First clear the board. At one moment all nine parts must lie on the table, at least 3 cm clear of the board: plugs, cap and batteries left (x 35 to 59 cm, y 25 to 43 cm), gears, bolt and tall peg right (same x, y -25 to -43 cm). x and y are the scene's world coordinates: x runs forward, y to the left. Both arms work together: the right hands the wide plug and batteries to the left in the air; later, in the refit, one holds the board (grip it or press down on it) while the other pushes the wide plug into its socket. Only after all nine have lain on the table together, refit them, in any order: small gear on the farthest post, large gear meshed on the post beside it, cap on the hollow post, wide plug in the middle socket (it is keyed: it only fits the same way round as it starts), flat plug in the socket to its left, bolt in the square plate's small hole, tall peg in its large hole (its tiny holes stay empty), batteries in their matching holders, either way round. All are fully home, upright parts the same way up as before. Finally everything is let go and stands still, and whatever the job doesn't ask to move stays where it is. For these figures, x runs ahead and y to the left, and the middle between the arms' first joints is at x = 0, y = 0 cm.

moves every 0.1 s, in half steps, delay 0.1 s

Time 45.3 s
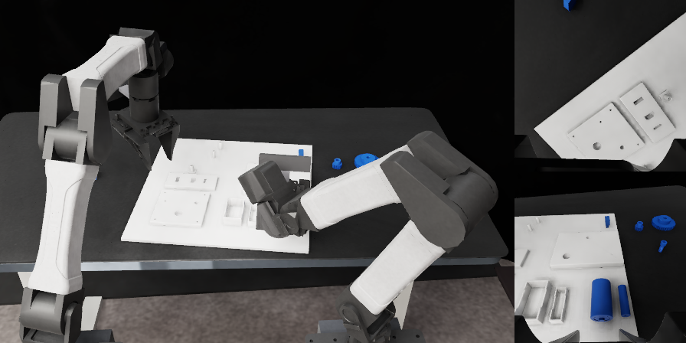C536 R514677458510545589599502488044 L450664483491599508571501571049

R517540549497498495500
R518548534492496491500
R516554516487494487500
R511548505486494490500
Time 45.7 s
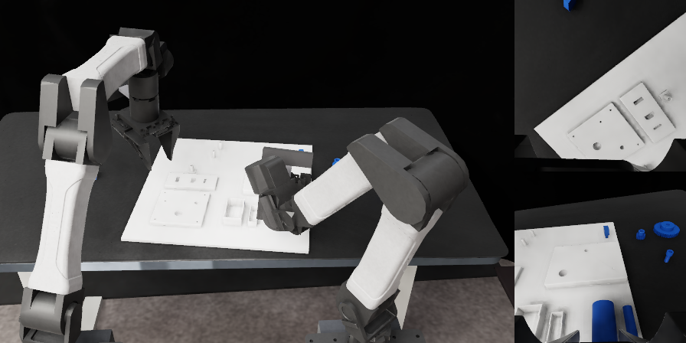C536 R515680466511542590599505486044 L450664483491599508571501571049

R508544502487494492500
R507532500491496494500
R507524500494496495500
R509518499495498496500
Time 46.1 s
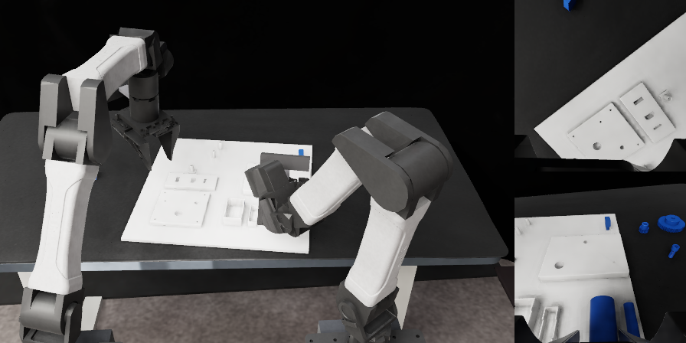C536 R515684467511544589599502487044 L450664483491599508571501571049

R509518496494498495500
R511518495492498496500
R511518495492498496500
R509516496495498496500
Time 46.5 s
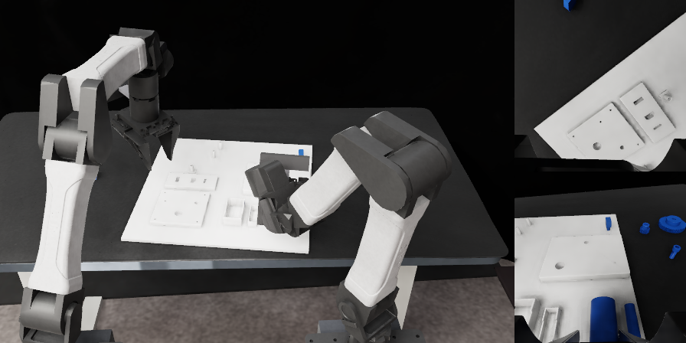C536 R515684468511544589599501487044 L450664483491599508571501571049

R505514494495498496500
R505512494
R504506495
R504506495
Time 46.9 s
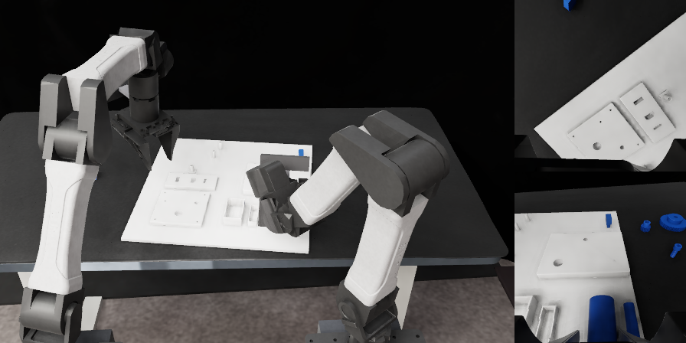C536 R515685468510546588599500488044 L450664483491599508571501571049

R504506495
R504506495
R504506495
R504506495
R503504498
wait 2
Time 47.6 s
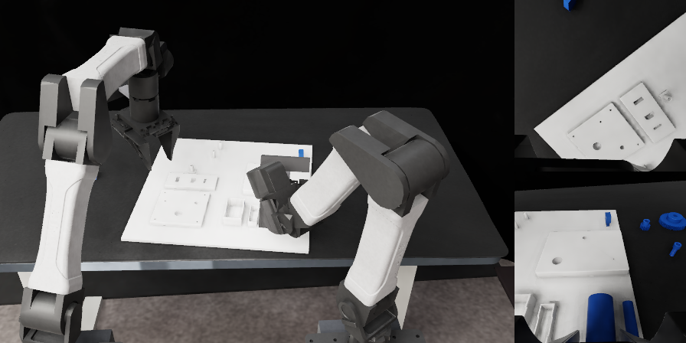C536 R516686467510546588599500488044 L450664483491599508571501571049

hold
R502500499500502500460
R502500499500502500460
R500500500500500500470
R500500500501500502472
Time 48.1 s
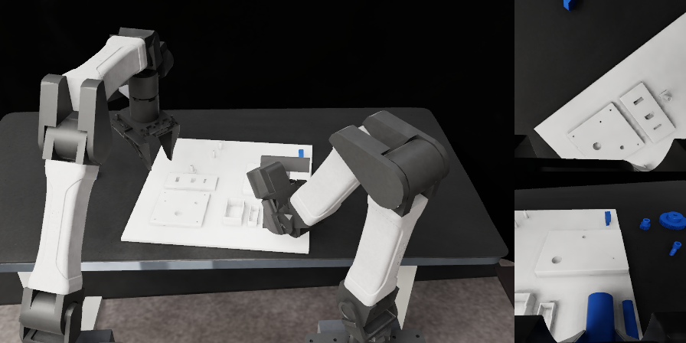C536 R516686467511547588599499488029 L450664483491599508571501571049

R500500500500502500472
R500500500500500500472
R493472505509500506490
R488444508516498513490
R478432510520494515490
R469428514521492517490
R429448512517470510490
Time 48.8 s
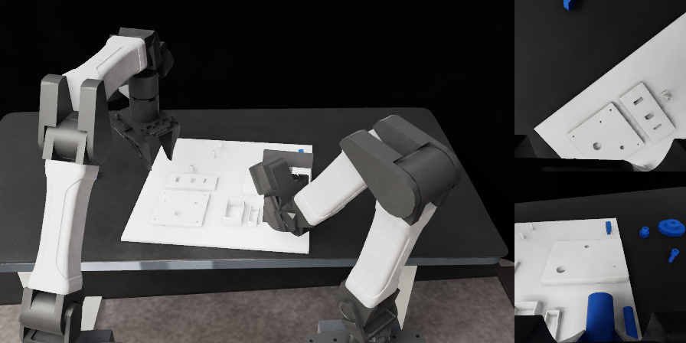C536 R515681468509542590599504489029 L450664483491599508571501571049

R388458514516450506490
R360466511514434500490
R349476509510428493490
R341468512511426495490
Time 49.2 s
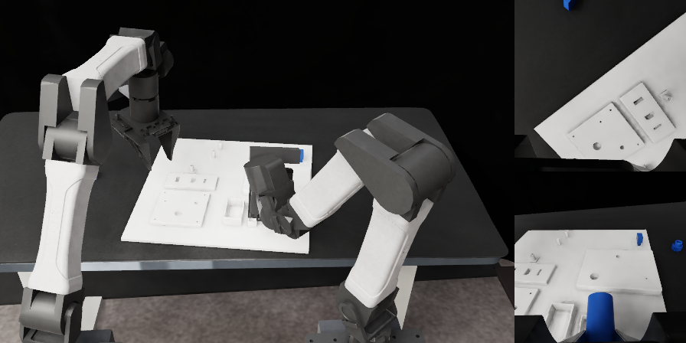C536 R503679469490537592599506508029 L450664483491599508571501571049

R336456515516424499490
R334454512516422499490
R333456508516420499490
R340458510516426499490
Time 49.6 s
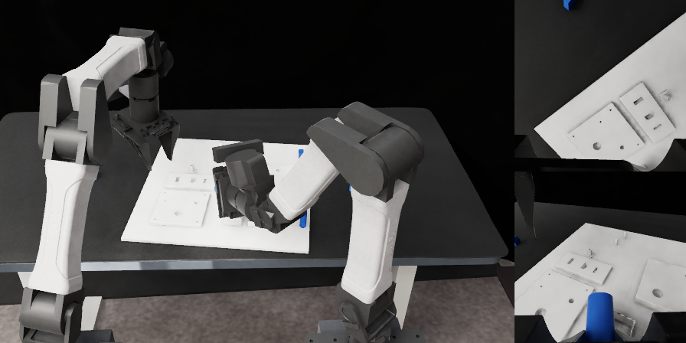C536 R482678472461536585591503541029 L450664483491599508571501571049

R348456515516434501490
R372460525515452504490
R393464532512466504490
R420470528511478505490
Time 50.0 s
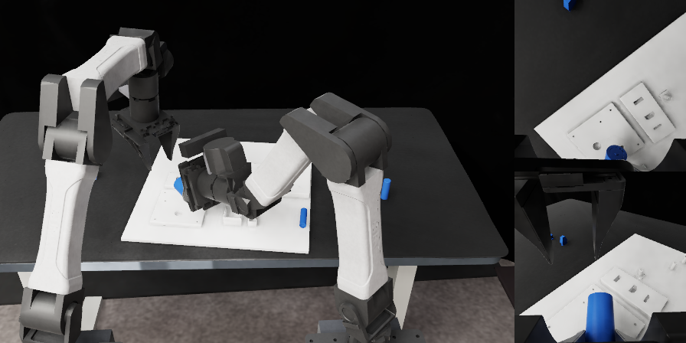C536 R464677476440534572577501564029 L450664483491599508571501571049

R436472524508484504490
R454472514508490504490
R464470508508492504490
R469470504508492504490
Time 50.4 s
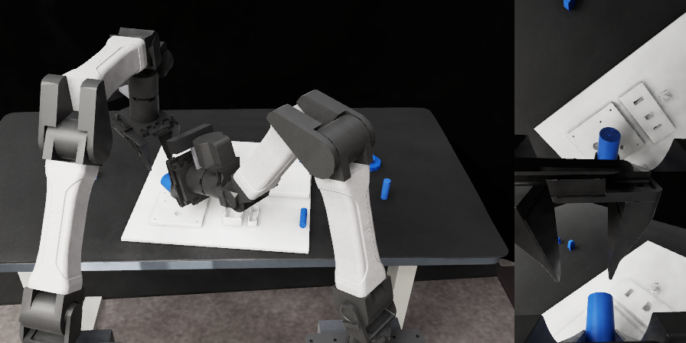C536 R458677479436534569574500568029 L450664483491599508571501571049

R469470504508492504490
R469470504508492504490
R471470503508494504490
R477476501505494504490
R484486499504496502490
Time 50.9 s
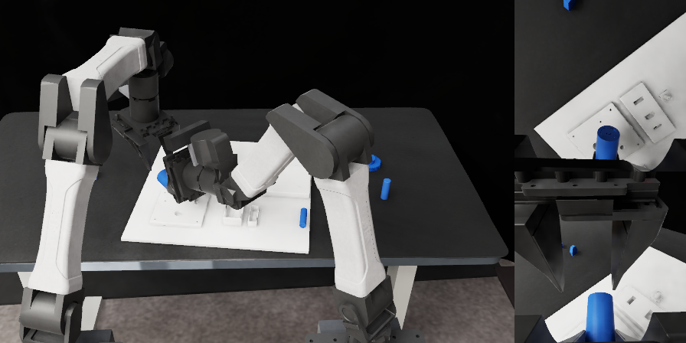C536 R456675480435531569573500569029 L450664483491599508571501571049

R493494500
hold
hold
hold
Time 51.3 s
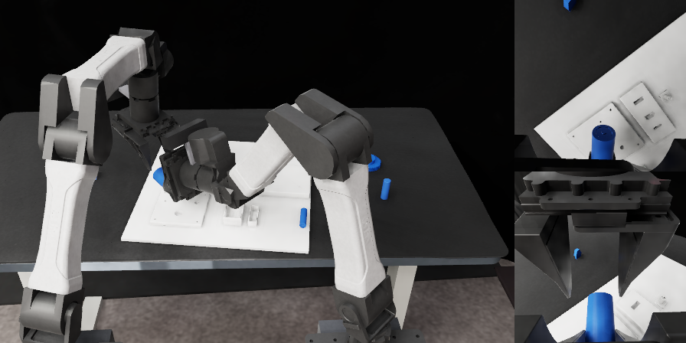C536 R455674480434531568572499570029 L450664483491599508571501571049

hold
L503514501502502499500
L507530503
L507540500502502499500
L509540496
L507532495
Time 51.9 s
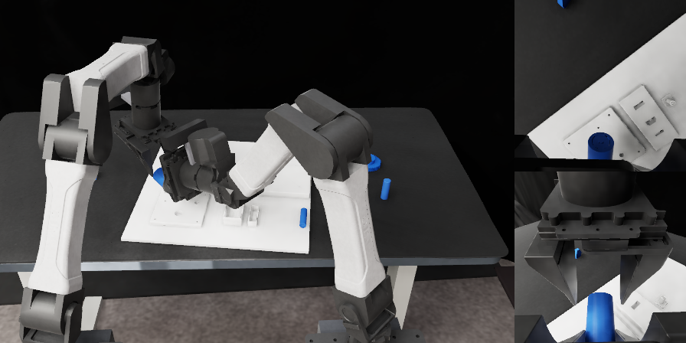C536 R455674480434531568572499570029 L451669484491599508571501570049

L502524496
L499518498
L498518497
L498508497
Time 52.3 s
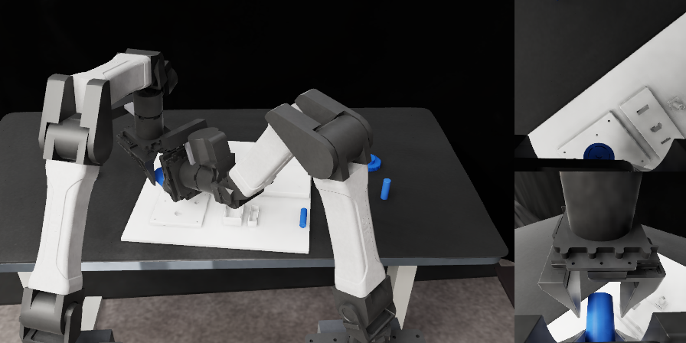C536 R455674480434530568572499570029 L451675484491599508571501570049

L498500497
L499494498
L499494498
L499494498
L499494498
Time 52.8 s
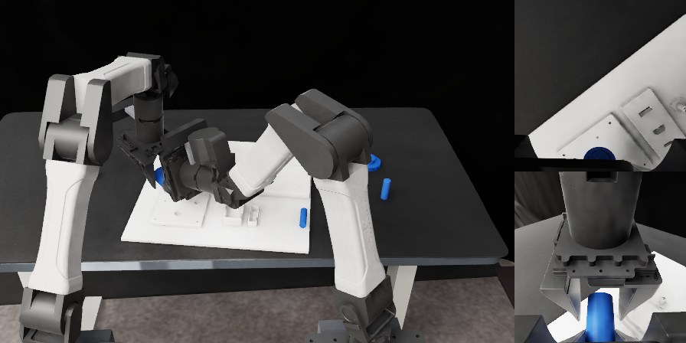C536 R455674480434530568572499570029 L451676484491599507571502570049

L499492498
L497490499
L498488501
L499488503
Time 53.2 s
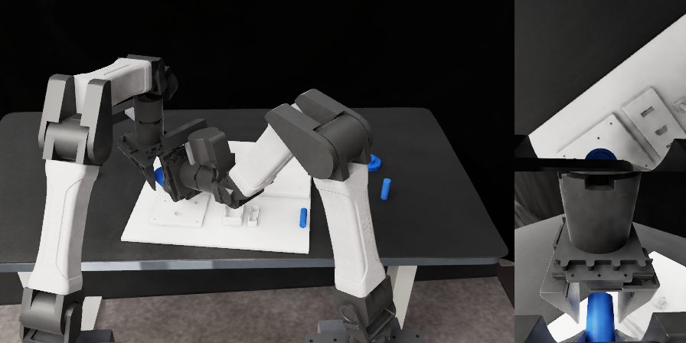C536 R455674480434530568572499570029 L451677483491599507571502570049

L499492503
hold
hold
hold
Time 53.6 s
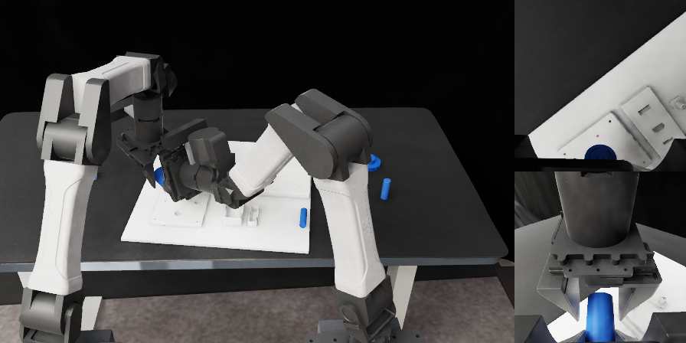C536 R455674480434530568572499570029 L451675483491599508572500570049

L500500500499500498460
L498500501501500497460
L500500500499500498466
L502500499499500498472
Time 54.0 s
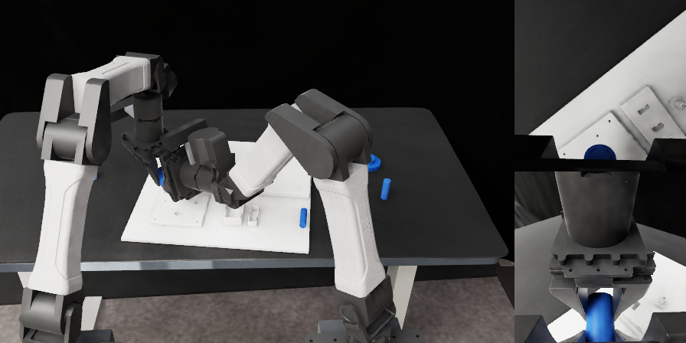C536 R455674480434530568572499570029 L451675483492599508572500569029

L502500499500500500472
L502500499500500500472
R501500502500500500520
R501500502500500500520
R501500502500500500519
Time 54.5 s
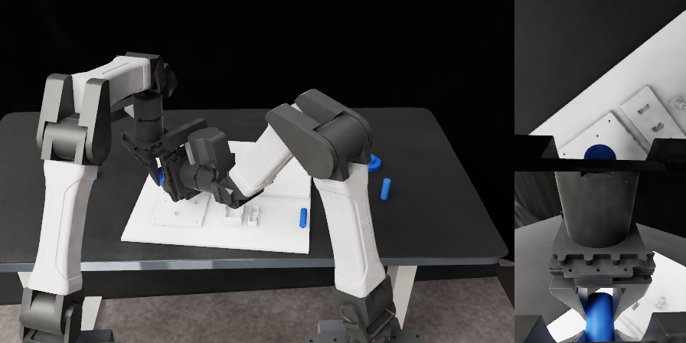C536 R455674480434530569572499570039 L451675483492599508572500569029

hold
hold
hold
R523478480502502503500
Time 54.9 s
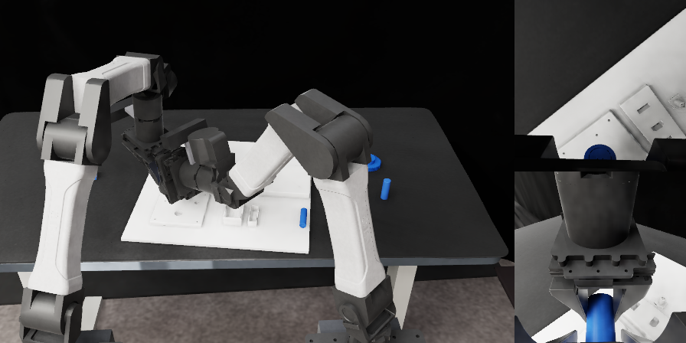C536 R455673480434530569572499570048 L451675483492599508572500569029

R542456459505502507500
R570454447506510508500 L477500506
R586454449504520509500 L457500512
R609474457498536508500 L424502513497512499490
R629496462493548507500 L397504512496524498490
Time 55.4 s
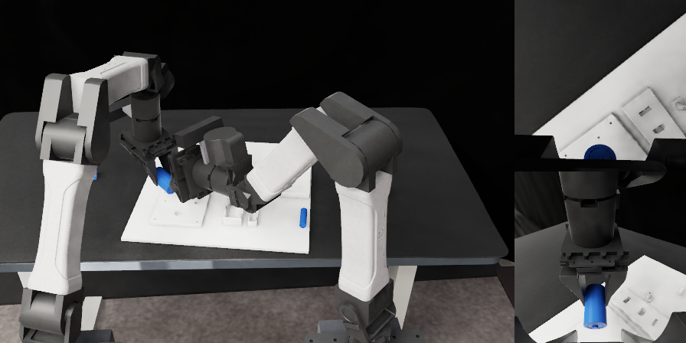C536 R463666473435525572574500567048 L449675484492599508572500569029

R646508466488560508500 L375506508492544496490
R654516467486566507500 L364510503489562495490
R658522469485568506492 L360512501487574495490
R658524469485570506492 L362518504487580495490
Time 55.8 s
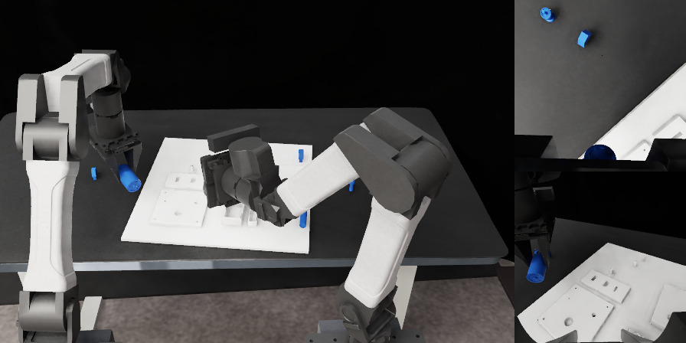C536 R482666467454528585588504546045 L428674485495600507582500557029

R657534470485568503500 L379544503485574496490
R657540470486568500500 L396560503485568496490
R646550468484560494500 L431574501485550496490
R634556466483554492500 L458580502487536495490
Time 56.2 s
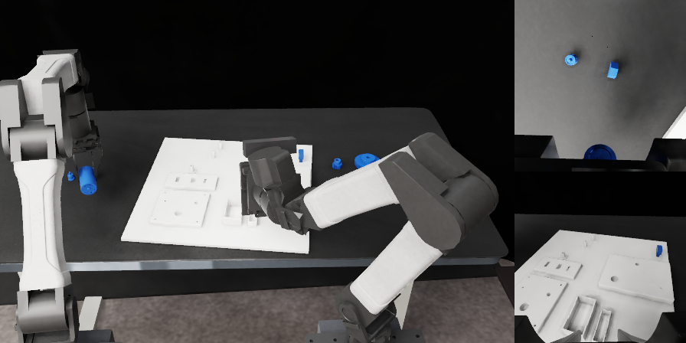C536 R503670462482536591598505518041 L408677485498600502596501529029

R609550472487544495500 L482572502487522495490
R591546474489536495500 L492566503489514495490
R570538479493528497500 L496560501488508496490
R560536481494524499500 L496554501491504497490
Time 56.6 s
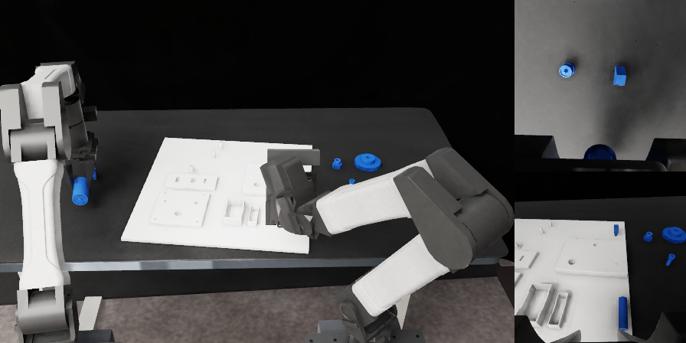C536 R517676459500543590600501499041 L405684485499600499598501518029

R545528484497516499500 L496546498489502498490
R536524485496512498500 L496540498491502497490
R529520485497510499500 L498536497491502497490
R527516486497510499500 L496534498491502497490
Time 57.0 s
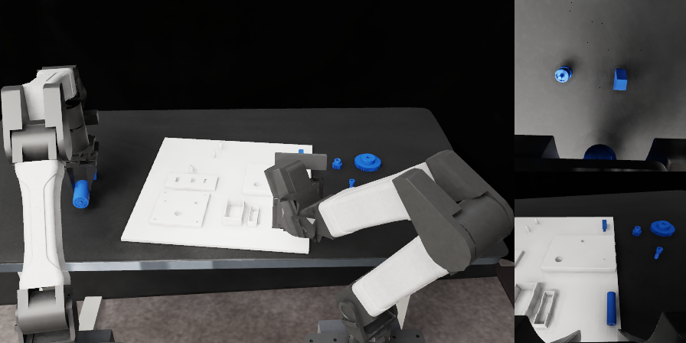C536 R520678458505544590600501494041 L405686485500600498599501517029

R527516486499510498500 L496534498492500498490
R527516486499508498500 L496534498493500497490
R522514490498506497500 L496526498494500499490
R514510493 L496512501
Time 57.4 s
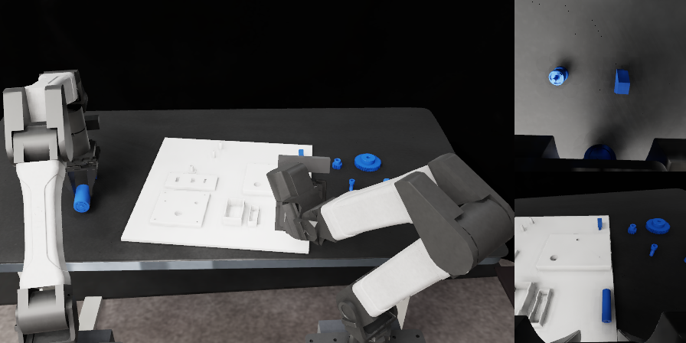C536 R522679457507544589600501492041 L405689485500600495599500517029

R507506495 L497504502
R503504498 L498500504
L498498504
L498498504
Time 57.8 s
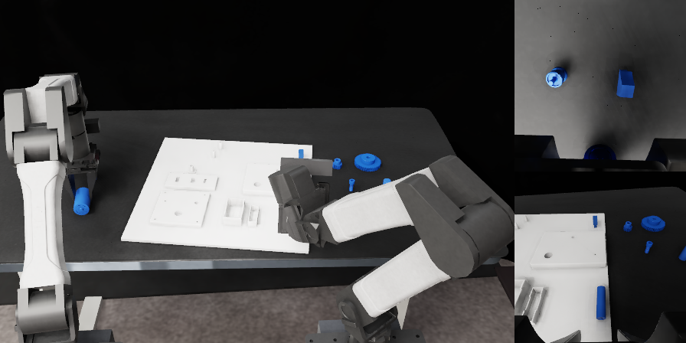C536 R524680457508545589600500490041 L405690484501600494599500517029

hold
hold
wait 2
L500500500500500500514
L500500500500500500514
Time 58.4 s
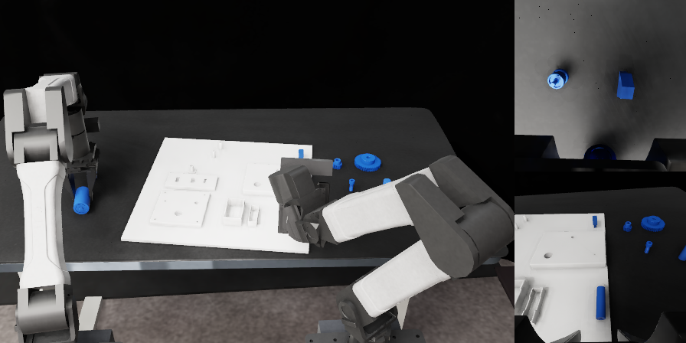C536 R524680457509545589600500490041 L405690485501600494599500517029

L500502500500500500513
hold
hold
hold
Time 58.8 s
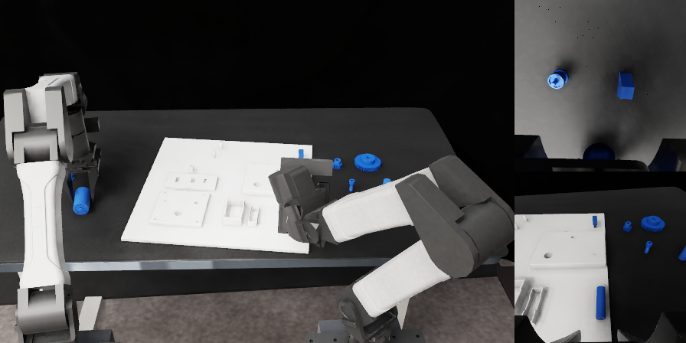C536 R524680457509545589600500490041 L405690485501600494599500517040

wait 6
L499448506513500501500
L499396513527500504500
L517374510531488506500
L533358506532478507500
R501508516501500502500 L581386498523460506500
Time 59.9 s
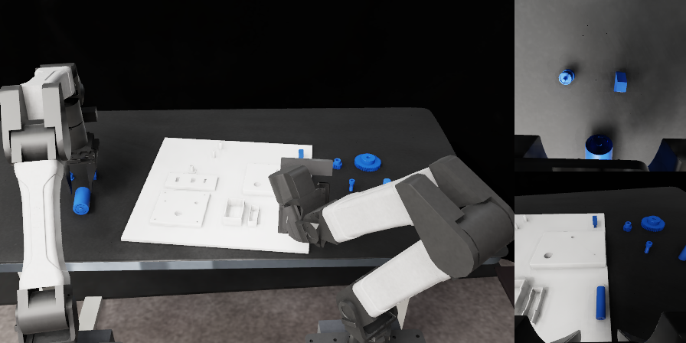C536 R524680457509545589600500490041 L405682487499600503598500519040

R503516532 L621426490513446501500
R502524542501500502500 L656456480504440499500
R502530542 L663468473499436498500
R499528530498494497500 L638464468500442500494
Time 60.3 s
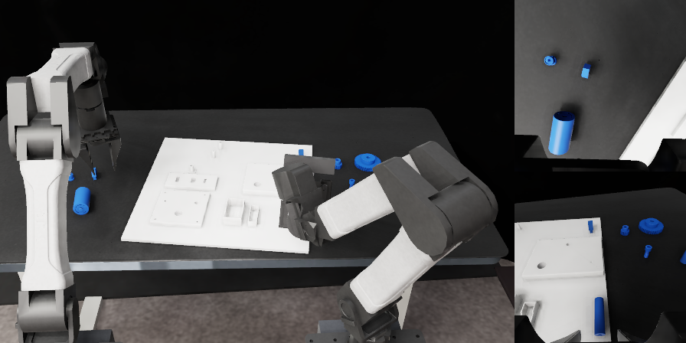C536 R525681463511543590599503486041 L422672488497599510592499538040

R496526519498492497500 L612456469501450502494
R492518513498492497500 L593452473504452502500
R495520506495494496500 L585450478507454503500
R495518503495496496500 L573448489511460505500
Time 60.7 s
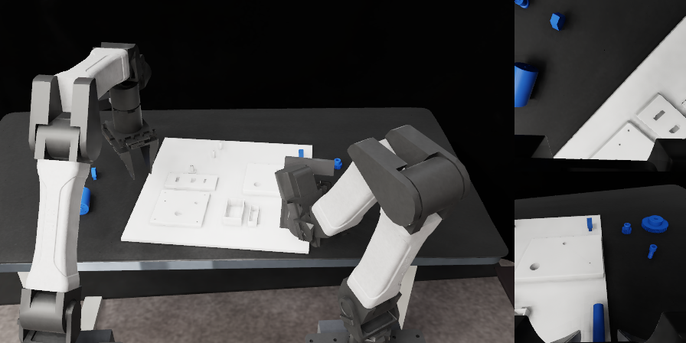C536 R526686466511544589599502487041 L441672484495600504582502557035

R493514505 L562446494512464504500
R493506505 L537452501514474503500
R493502505 L517460500511482502500
R495500503 L506464498508490502500
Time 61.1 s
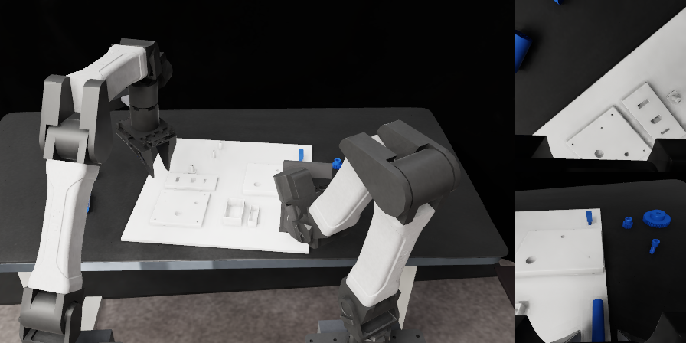C536 R525688466511545589599501487041 L450670483493600504573502568035

R495500503 L505464497508494502500
R495498503 L505466497508496502500
R495500503 L505468497508496502500
R495500503 L505468497508498502500
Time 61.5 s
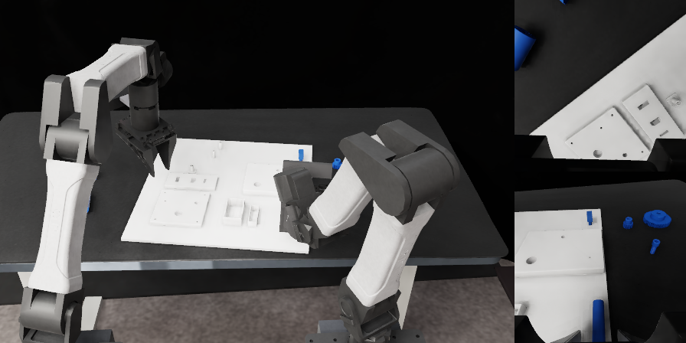C536 R525688466511545589599501487041 L450669483492600504571503570035

R497500502 L506470498507500500500
L504480499
L503492501
hold
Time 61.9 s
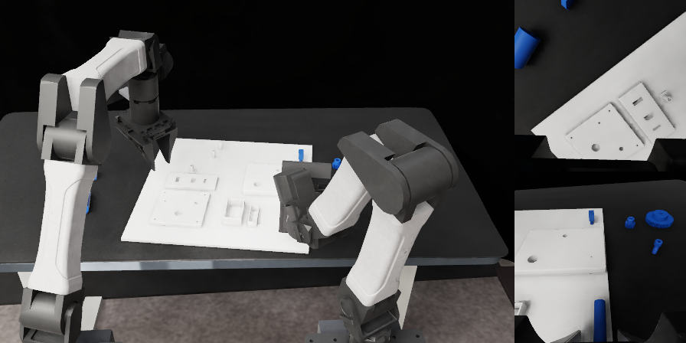C536 R525688466510545589599501489041 L450665483492599508571500571035

L501504497
L499504498
L499504498
L499504498
L501504497
L499504498
L501504497
L501504497
L499504498
L501504497
L501504497
L499504498
L499504498
L499504498
R500498500500500500460 L502504499
R500498500500500500460 L501504497
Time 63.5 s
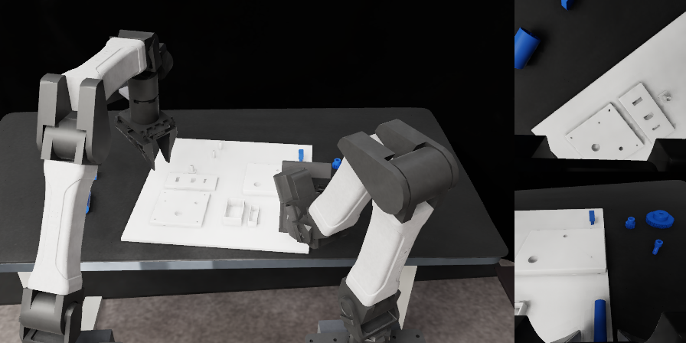C536 R525688467510545589599501489033 L450664483492599508571500571035

R498498501500500500475 L500504500
R500498500500500500489 L499504498
R498498501500500500489
R498498501500500500489 L502504499
R493470507508498504490 L501504497
R486442512517496510490
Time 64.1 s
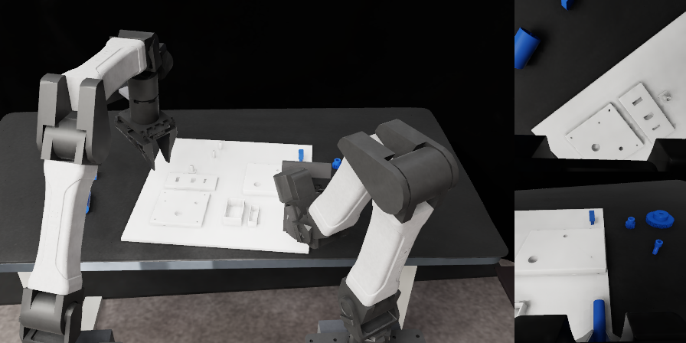C536 R525688466510545589599501489011 L450664483492599508571500571035

R474430515523492513490 L499504498
R465434516522490511490
R419460512515470504490
R375470513511452502490
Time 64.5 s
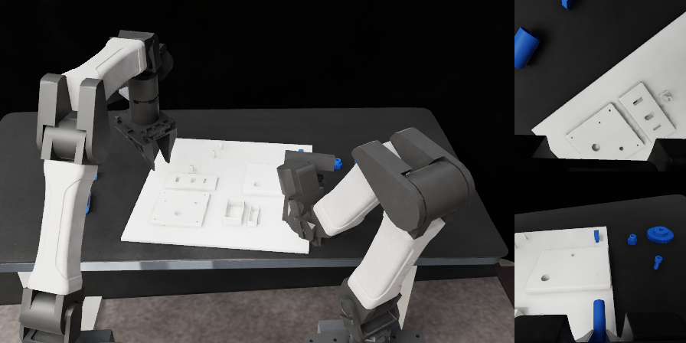C536 R523680468506537593599507491011 L450665483492599508571500571035

R341476512511438498490
R333486508508432494490
R330488503507428493490
R329488501507426493490
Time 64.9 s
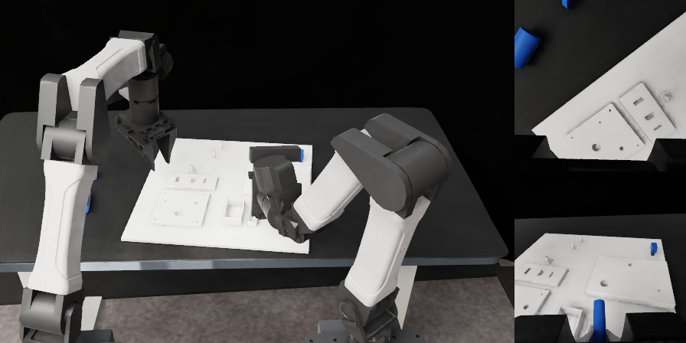C536 R500677471479532593598507520011 L450665483492599508571500571035

R327486499508426494490
R327486495511424495490
R341488497509432496490
R355492500508440494490
